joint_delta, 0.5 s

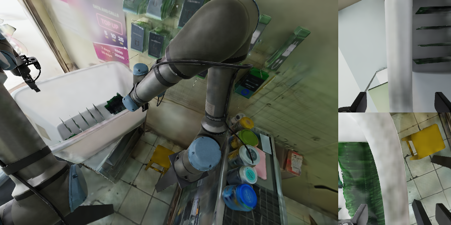R joints -58 -113 -127 -29 91 100, 466 -170 -36, 0 0 -100, -93 -37 0, 88. L joints -72 -141 -71 -57 91 86, 766 415 -30, 0 -1 -100, -93 -37 0, 87. Camera -59 -40 663, 49 -36 -80, -37 -91 19

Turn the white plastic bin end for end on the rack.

R500500499500500500460 L500500500500500500460
